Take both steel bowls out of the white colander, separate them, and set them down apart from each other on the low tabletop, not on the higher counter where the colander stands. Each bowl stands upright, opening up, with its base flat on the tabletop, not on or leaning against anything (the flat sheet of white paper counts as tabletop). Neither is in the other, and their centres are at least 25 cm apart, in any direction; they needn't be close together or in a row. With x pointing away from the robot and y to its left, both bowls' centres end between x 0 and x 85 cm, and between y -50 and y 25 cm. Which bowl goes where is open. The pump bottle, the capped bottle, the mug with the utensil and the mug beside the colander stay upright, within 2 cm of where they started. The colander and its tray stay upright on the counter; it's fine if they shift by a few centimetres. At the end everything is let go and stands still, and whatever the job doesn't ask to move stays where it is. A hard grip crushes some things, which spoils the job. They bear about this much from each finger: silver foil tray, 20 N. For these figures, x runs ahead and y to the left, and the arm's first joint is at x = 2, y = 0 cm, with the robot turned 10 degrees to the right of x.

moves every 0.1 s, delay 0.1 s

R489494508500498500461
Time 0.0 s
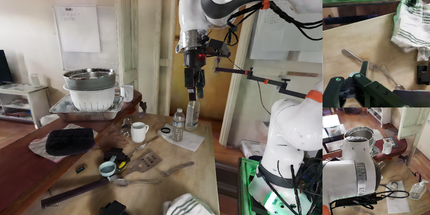C522 R531548383513596475452484414087e635478363

R478487516501497501461
R478487517501497501464
R471483524502492502474
R468481528504488502484
R467480529504486502494
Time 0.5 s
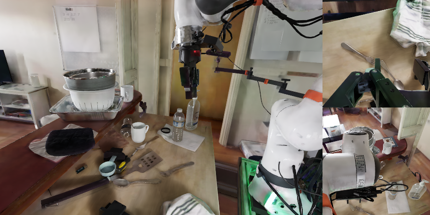C522 R525545387512596476455483412050e631477365

R464478530506481503500
R463477531507477504500
R463476531507474505500
R463476531507473505500
R462476531508473506500
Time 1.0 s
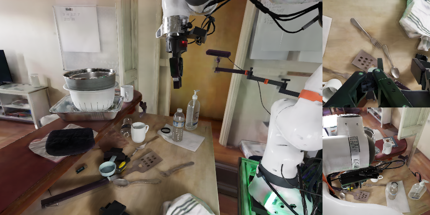C522 R513538396510598485478487403047e620474369

R462477532508473506500
R460478532508472506500
R459478532508472506500
R458479532509472507500
R458480533509473507500
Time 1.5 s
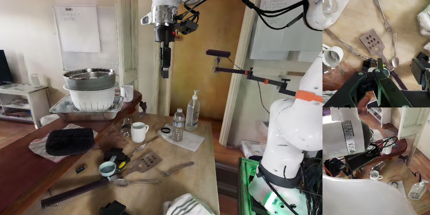C522 R501531406505600496512495401047e611474373

R458481533509473507500
R459482533509472507500
R458483533509472507500
R458484533509472507500
R458484533509472506500
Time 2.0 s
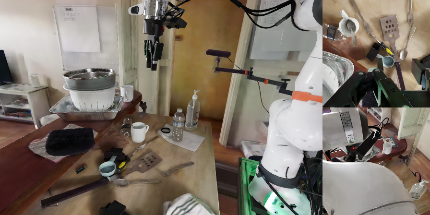C522 R488526416495600505544507410047e604474376

R458485533509473506500
R457486533509473507500
R456487533509473507500
R456488533509472507500
R456488532509472507500
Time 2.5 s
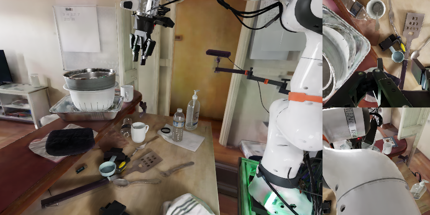C522 R474522427483598511570520431047e596475379

R455489532508474507500
R455490531507476507500
R459492528505480506500
R462493525503485505500
R467493522501490504500
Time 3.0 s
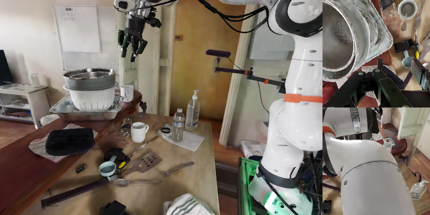C522 R461521437473595514585530456047e588478382

R470493519501493503500
R473493516500494503500
R477494513500495502500
R481494511500496502500
R484494510500496502500
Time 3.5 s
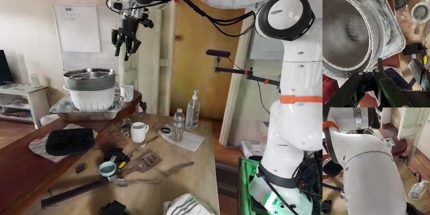C522 R453520443471594514587533462047e580481385

R486494509499496502500
R487494508499497502500
R488495508499497501500
R490495506499497501500
R493496504498497501500
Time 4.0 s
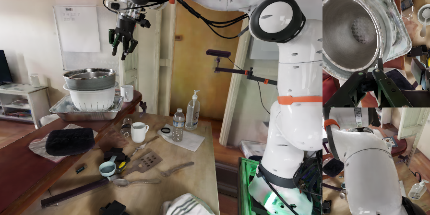C522 R449520445469594515587534465047e577483387

R495496503
R497495502
R498495501
R499496500
R499497501
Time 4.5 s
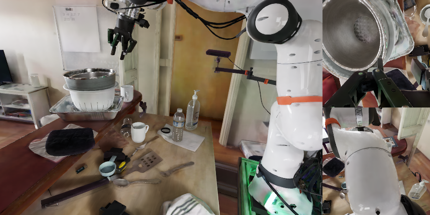C522 R448520446468594514587535465047e575484387

R499498501
hold
hold
hold
hold
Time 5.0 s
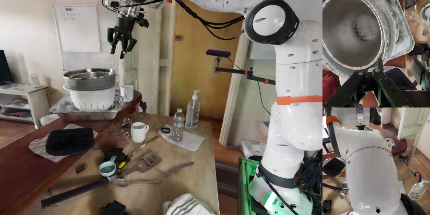C522 R448519446468594512588534466047e575484388

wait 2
R498509500501500500500
R495519501502500501500
R490531502504500503500
R486540504506500505500
R485547504507500506500
R486547504507500505500
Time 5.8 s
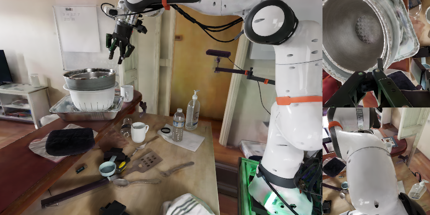C522 R444527448466593514587537466047e574484388

R491536503507500504500
R493530503506500503500
R494524502505500502500
R494521502505500501500
R494519502505500501500
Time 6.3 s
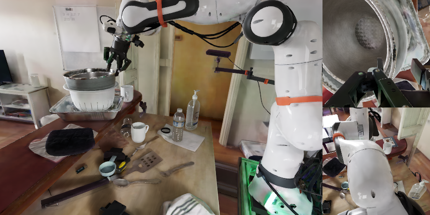C522 R440540450463591516585541467047e573485388

R494516502504500501500
R494514501504500501500
R495512501504500501500
R495511501504500501500
R496510501504500501500
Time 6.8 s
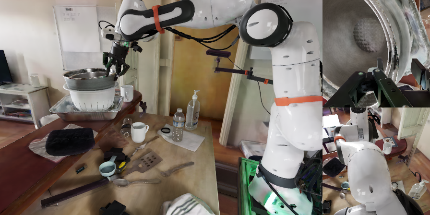C522 R438545451463591517585541468047e571486389

R496510501504500501500
R497508500504500501500
R498505500504500502500
R499503500503500502500
R500502499503500501500
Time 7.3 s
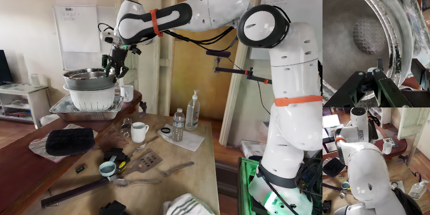C522 R437548451463591517585541468047e570487389

R500502499503500501500
R500502499503500501500
R501502499503500501500
R502501498
R503499498
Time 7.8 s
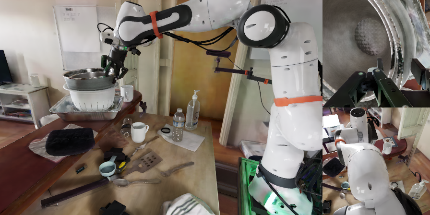C522 R436549451462590519585543470047e570487389

R504498498
R504497498
R503497499
R502498499
hold
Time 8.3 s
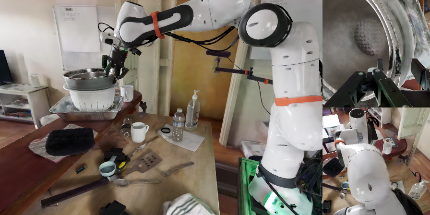C522 R437548451461590520585543469047e571486389

hold
hold
hold
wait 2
R499500500500500500460
R499500500500500500460
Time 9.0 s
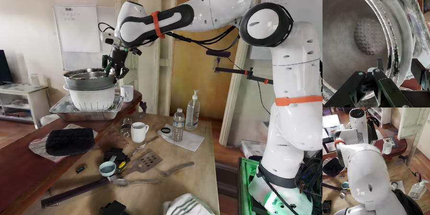C522 R437548451461590520585543469046e571486388

R499500500500500500460
R499500500500500500465
R499501501500500500475
R500501501500500499485
R500501501500500499485
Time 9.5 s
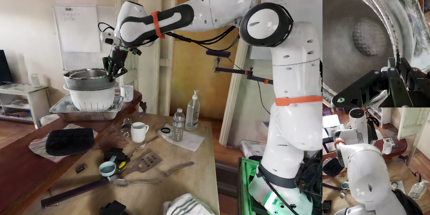C522 R437548451461590520585543469014e571486388

R500501501500500499485
hold
hold
hold
hold
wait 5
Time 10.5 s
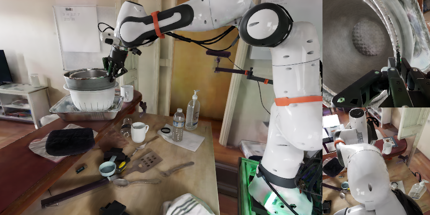C522 R437548451462590520585543469014e571486388

hold
R499491500
R499482500
R500468499
R500454499
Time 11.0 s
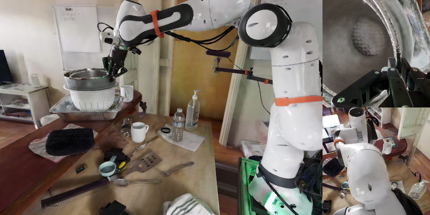C522 R437548450464591519586541469014e571487389

R502439498501500503490
R505428498501500505490
R510428496502500505490
R515431495502500505490
R512448496501500505490
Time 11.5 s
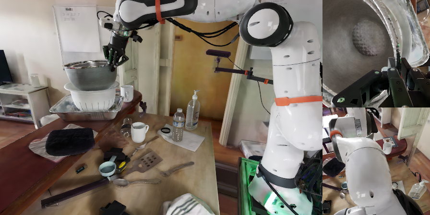C522 R440533449466592519587539468014e572486388

R507463497501500505490
R502476499501500505490
R499482500501499505490
R498483500501499505490
R498483500501499505490
R498483500501499505490
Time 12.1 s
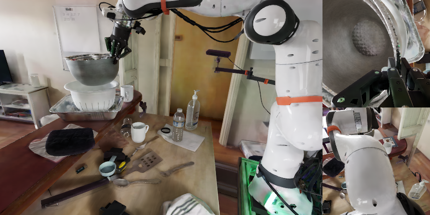C522 R443526449465592519586539468014e574484387

R498485500501499504490
R498490500501499503490
R498496499
R498501499
R498504499
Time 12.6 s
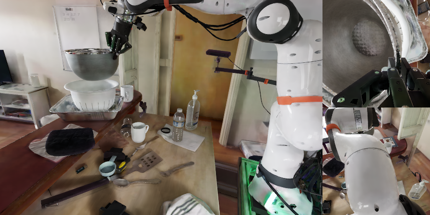C522 R443521449462590520585543469014e576483387

R499505499
R499504499
R499502499
hold
hold
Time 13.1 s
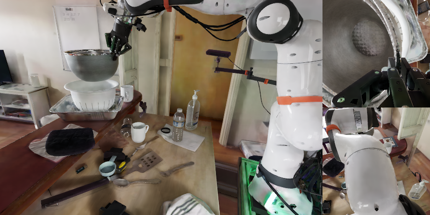C522 R443522449462590520585543469014e576483387

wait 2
R511499493
R522498486
R535498478499501501490
R545496472499502501490
R548496471499503501490
R550497469499505500490
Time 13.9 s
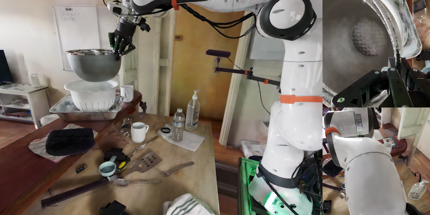C522 R448521444461590519585544470014e583480384

R550499468499507500490
R550501467499509500490
R540501474500508501490
R540503474501509501490
R540503473501511501490
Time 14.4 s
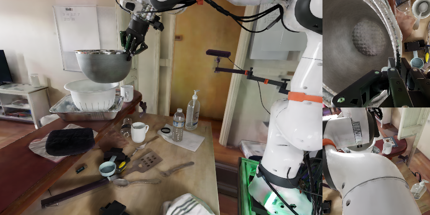C522 R462520433461590518583543464014e599475378

R543504470501513501490
R536503475501511501490
R536504474501512501490
R537506474502513501490
R540509472502515501490
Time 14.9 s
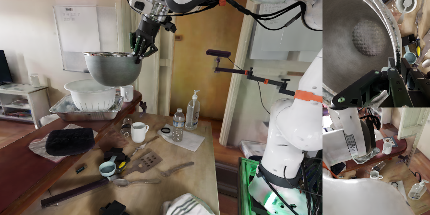C522 R473522422463590521578543454014e612474372

R534507478502512501490
R535509479502513501490
R536511479502514501490
R538514477503516500490
R533511483503513500490
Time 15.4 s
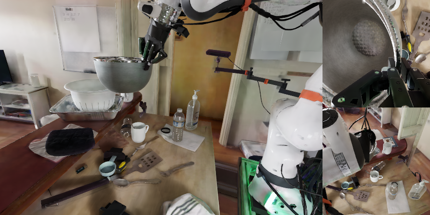C522 R483526411465591525571542444014e623475367

R534513484504514500490
R535515485503515500490
R538518483504517500490
R533514488504514500490
R534515488504514500490
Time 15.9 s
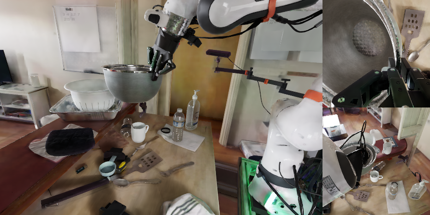C522 R492534400469591529563542435014e631477362

R535516488504515500490
R537519486504517499490
R533514491504515499490
R534514490504515499490
R535515489504516499490
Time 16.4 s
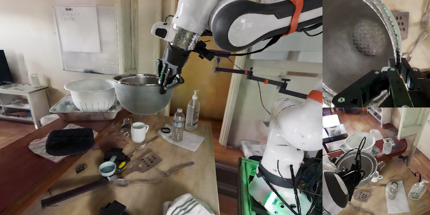C522 R500542391474591533553542427014e637480358

R537518485504518499490
R532513489504515499490
R533514488503516500490
R534515487502517500490
R538519483502518500490
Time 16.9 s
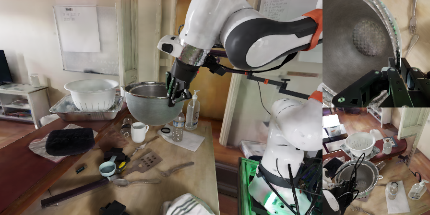C522 R508551383479590538542543420014e642482354

R533514487502515500490
R534514486503515500490
R535515485503516500490
R537518482502518499490
R532513486502515499490
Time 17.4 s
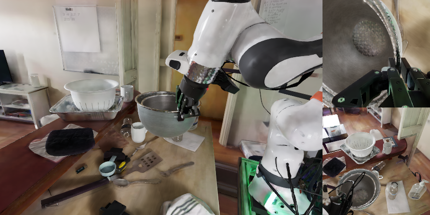C522 R517561375486590540529543414014e646485350

R533514485502516499490
R534516485503517500490
R538520482503518499490
R533514486503515499490
R534515487503514499490
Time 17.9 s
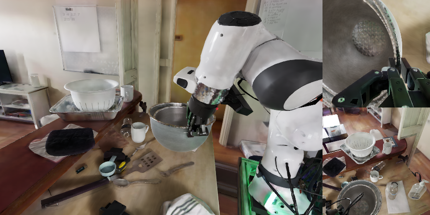C522 R525570367493591541514542410014e648487348

R535516488503513500490
R538521486503514499490
R534515490504512499490
R534517492504510499490
R534520492504509499490
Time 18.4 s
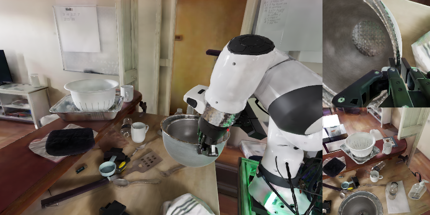C522 R534581359498591542503542409014e650488347

R536525491503508499490
R530519494504507500490
R524524497504505501490
R519528499503504501490
R517532500503503501490
